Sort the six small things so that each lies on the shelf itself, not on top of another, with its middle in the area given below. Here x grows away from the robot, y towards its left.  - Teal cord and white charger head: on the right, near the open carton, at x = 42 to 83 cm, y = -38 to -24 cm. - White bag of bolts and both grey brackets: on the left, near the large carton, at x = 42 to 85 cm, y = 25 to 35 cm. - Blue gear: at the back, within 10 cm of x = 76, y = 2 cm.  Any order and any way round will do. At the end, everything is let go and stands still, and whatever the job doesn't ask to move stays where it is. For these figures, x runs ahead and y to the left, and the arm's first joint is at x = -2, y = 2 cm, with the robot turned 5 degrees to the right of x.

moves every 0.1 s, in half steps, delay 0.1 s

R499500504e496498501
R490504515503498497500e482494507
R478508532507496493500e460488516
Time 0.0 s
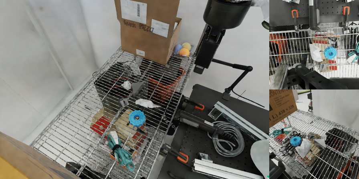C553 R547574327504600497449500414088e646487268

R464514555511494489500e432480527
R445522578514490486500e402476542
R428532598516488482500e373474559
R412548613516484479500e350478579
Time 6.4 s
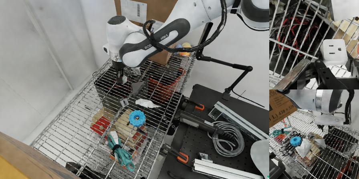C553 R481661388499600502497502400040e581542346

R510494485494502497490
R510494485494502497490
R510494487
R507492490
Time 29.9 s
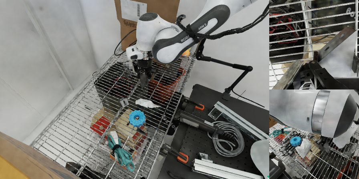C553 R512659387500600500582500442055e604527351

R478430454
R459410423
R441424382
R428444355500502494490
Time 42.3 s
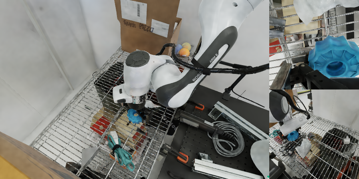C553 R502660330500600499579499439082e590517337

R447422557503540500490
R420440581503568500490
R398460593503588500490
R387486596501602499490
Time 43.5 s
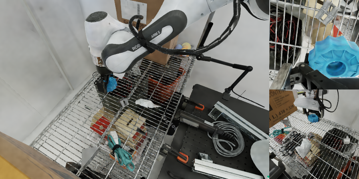C553 R465650366499600500467499406082e572535335

R454658536500524497490
R478632521501514496490
R490602515503510497490
R490564515506508497490
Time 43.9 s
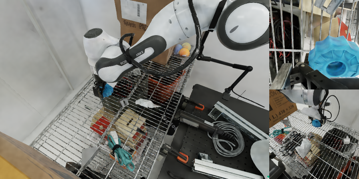C553 R462668368500600497460497409082e565550335

R490540515507506499490
R488528514508504500514
R493526513507504499507
R494528511507504499507
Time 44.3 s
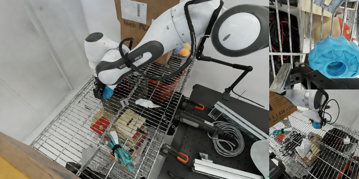C553 R461670369499600496459497409087e564554334

R496530510509504497500
R496528507507504499500
R494522506507502499500
R496514507
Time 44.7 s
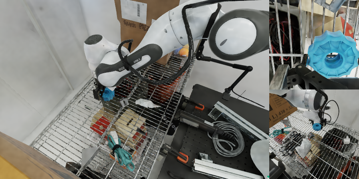C553 R461673369501600499458499409088e563556333

R497504508
R500498506
R501496504
R503496500
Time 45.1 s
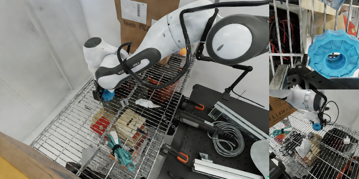C553 R460674370500600501457501410088e562557333

R504498499
R504498499
R504498499
R504498499
R504498499
R504498499
R503498497
R503498497
R504498496
R503498494
R501498496
R501496496
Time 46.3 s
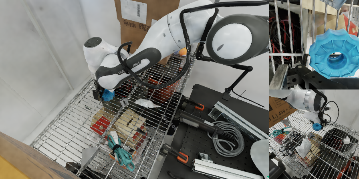C553 R460674370500600501457501410088e562557333

R501496499
R501496499
hold
hold
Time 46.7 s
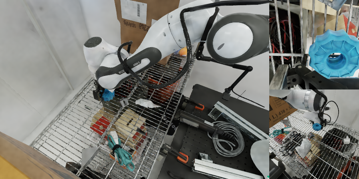C553 R460674370500600501457501409088e563557333

hold
hold
R501474499
R506448497
R538426482500512500500
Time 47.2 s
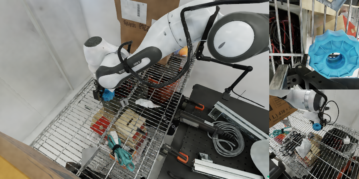C553 R460672370500600500458500409088e564553334

R574416467499524499500
R615438449499552499500
R649464436499576496500
R647486436499576496500
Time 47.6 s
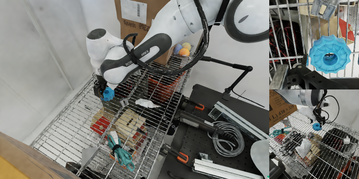C553 R469663366498600500440499420088e569540335

R634496445499566496500
R590494466500544497500
R551488481500526497500
R521486493500514500500
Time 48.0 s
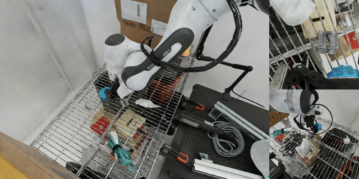C553 R485664359501600500422500437088e575528334

R501488499500508500500
R496492501499506501500
R493494504
R493496504
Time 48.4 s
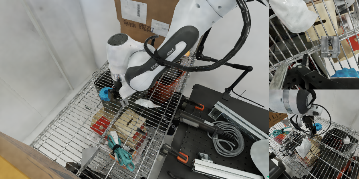C553 R486662358500600500420500440088e576525333

R494498503
R493500501
R494500500
R494500500
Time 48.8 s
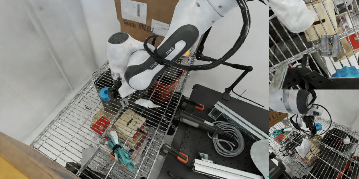C553 R486662358500600499419500441088e576525333

R494500503
R496500504
R499502504
R500502503
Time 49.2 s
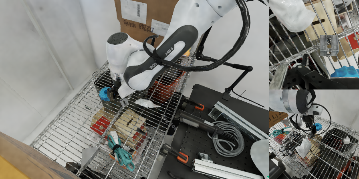C553 R485662359500600500420500440088e576525332

hold
hold
hold
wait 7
R493520501500502500480
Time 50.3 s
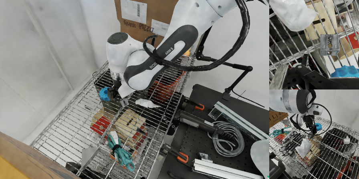C553 R485662359500600500420500440088e575525333

R487536501500504500480
R487554501500504500484
R487568501500504500494
R490564501
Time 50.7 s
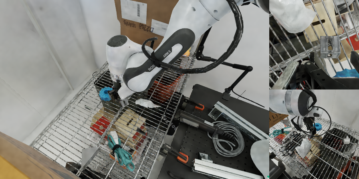C553 R485667358501600498420500440067e574528333

R491556503
R491536506506504503500
R493518507506502503500
R491506508506502503460
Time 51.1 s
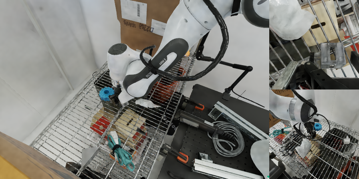C553 R485675358502600497419500441067e572533334

R491502508506502503460
R493500507506502503460
R494500506506502503460
R494500506506502503460
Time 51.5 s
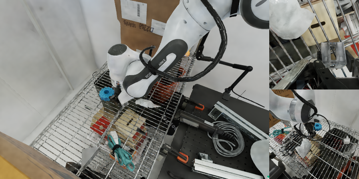C553 R485674358501600497419499441041e571534334

R494498506506502503460
R496498504504502501460
R499496501504502501460
R500486503
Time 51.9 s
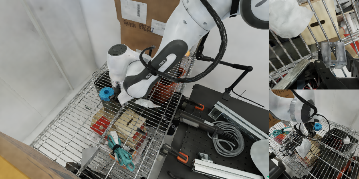C553 R484674358500600498419499441041e571534334

R500476503
R500452500
R499430499
R497418491
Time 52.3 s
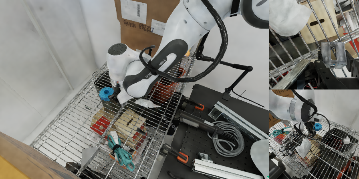C553 R483672359499600500419499441041e572532334

R503414483
R514434480
R521456482497502494490
R527474485496502493490
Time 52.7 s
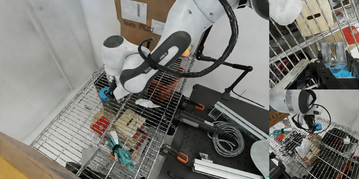C553 R480663359498600502419499441041e573528332

R527484485494502494490
R526488486496502496490
R523486486496502496490
R520486489
